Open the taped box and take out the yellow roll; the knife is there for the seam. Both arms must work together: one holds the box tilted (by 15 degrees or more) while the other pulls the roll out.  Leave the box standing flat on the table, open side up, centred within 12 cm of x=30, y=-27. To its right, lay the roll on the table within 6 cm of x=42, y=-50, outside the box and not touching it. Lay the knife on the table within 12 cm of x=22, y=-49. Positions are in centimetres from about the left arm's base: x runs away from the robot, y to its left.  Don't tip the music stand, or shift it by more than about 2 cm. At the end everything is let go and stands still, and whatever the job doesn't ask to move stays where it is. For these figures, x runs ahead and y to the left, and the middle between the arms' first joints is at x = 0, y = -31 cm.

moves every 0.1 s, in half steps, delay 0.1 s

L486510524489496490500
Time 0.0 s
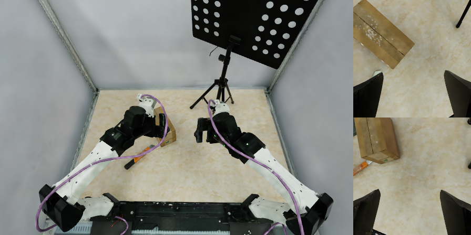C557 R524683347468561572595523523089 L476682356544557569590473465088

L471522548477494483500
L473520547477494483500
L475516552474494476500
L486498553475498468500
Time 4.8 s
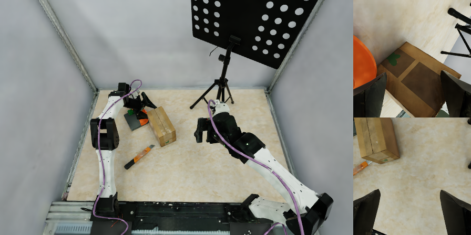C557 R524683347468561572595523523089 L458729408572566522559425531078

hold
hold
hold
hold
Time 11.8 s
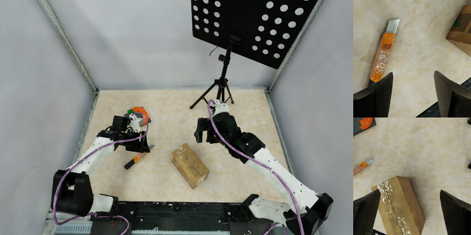C557 R524683347468561572595523523089 L452721346549582531586462466058

L449522496526542534500
L462540495524540533500
L473554492519536531500
L482554496517530526500
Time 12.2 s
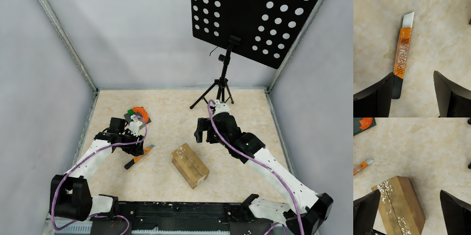C557 R524683347468561572595523523089 L446724345542584534583480447057

L491544505517526521500
L494534508515522516500
L496528509513518515500
L497524507510516511500
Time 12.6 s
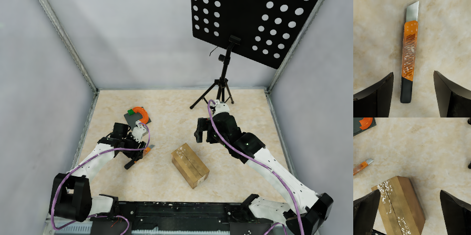C557 R524683347468561572595523523089 L444730344537586535578492437057

L498526504508514511500
L497526501506514510500
L498526499506512510500
L498522499503510508500
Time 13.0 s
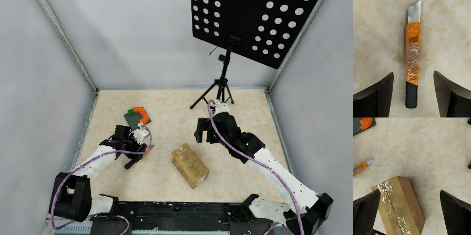C557 R524683347468561572595523523089 L444733345535586538575499433057

L500516500501508507500
L499510502500506504500
L498510499498506504500
L500510496496506503500
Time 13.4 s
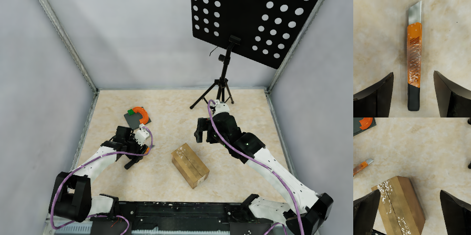C557 R524683347468561572595523523089 L444734346534585539573502432057

L498512495496504503500
L498510495495504502500
L500510496
L500506496
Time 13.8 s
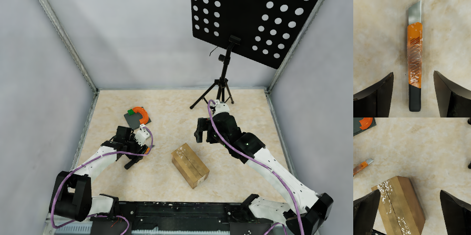C557 R524683347468561572595523523089 L444735346534586539572503431057

L500502496
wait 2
L502498496
L502498496
hold
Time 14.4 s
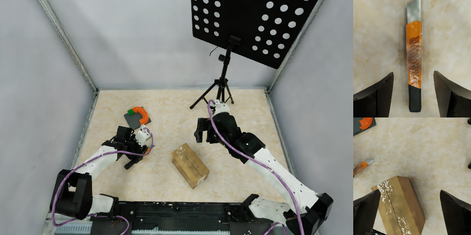C557 R524683347468561572595523523089 L444736345534586537571502430057

hold
L502496501
L504496502
L504496502
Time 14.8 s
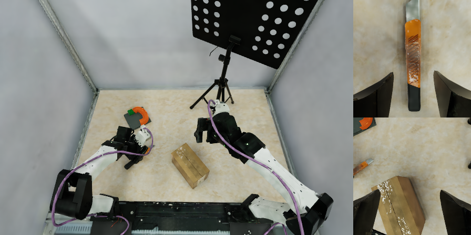C557 R524683347468561572595523523089 L444736345534587536571502430057

L503496504
L501496503
L501496503
L501496503
L501496503
L501496503
L501496503
L504518506502500501488
L505540509502498501488
L505550509502498501487
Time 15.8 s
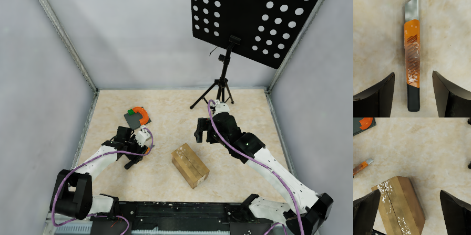C557 R524683347468561572595523523089 L444736345534586537571502430050

L501562503500498500494
L499548497497498501490
L499530502500498500493
L498518504
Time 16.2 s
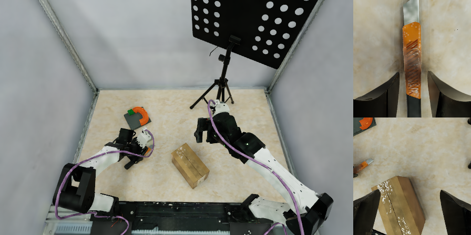C557 R524683347468561572595523523089 L445741346535587536571501429037

L498516499
L497518496
L498518495
L496518494497498501466
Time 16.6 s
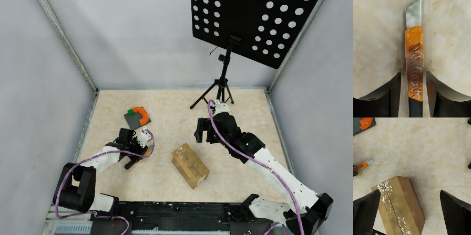C557 R524683347468561572595523523089 L445742347535586538571502429035

L499514493497498501466
L499506497500498500478
L498506495499498502478
L495506496499498502478
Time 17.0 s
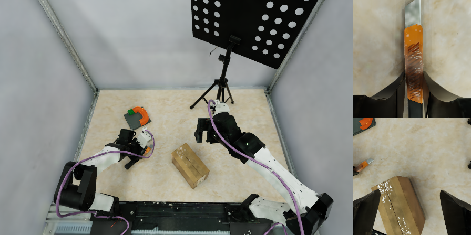C557 R524683347468561572595523523089 L445743346535586538571502430023

L499482497497496501490
L501458498497494501490
L526452515497490501490
L551448533499486502490
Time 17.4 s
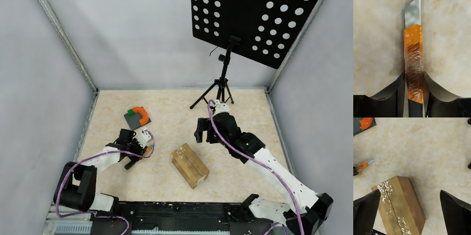C557 R524683347468561572595523523089 L445742346535586537572501431023

L552454544504488502490
L553470552503484504490
L550482553500480504490
L558482560501480503490
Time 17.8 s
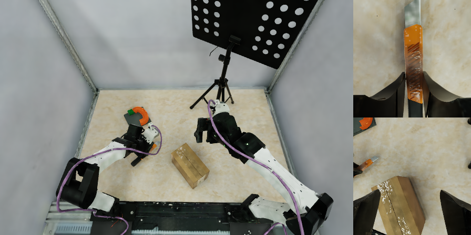C557 R524683347468561572595523523089 L454739350534587537574500432023

L570476566504480502490
L570474571506480501490
L569474570508480502490
L569476568508480502490
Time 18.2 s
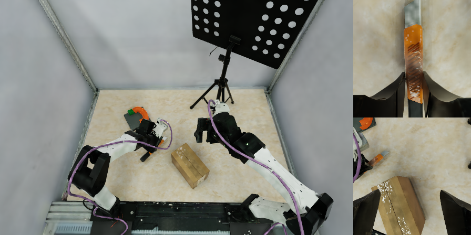C557 R524683347468561572595523523089 L465739357531587537577499437023

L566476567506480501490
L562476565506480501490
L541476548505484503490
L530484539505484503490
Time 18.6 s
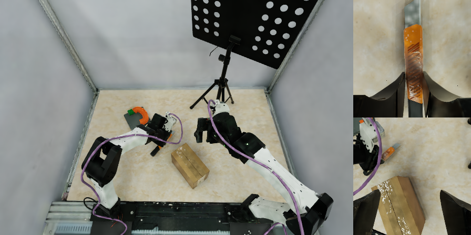C557 R524683347468561572595523523089 L477739365529587540581500441022

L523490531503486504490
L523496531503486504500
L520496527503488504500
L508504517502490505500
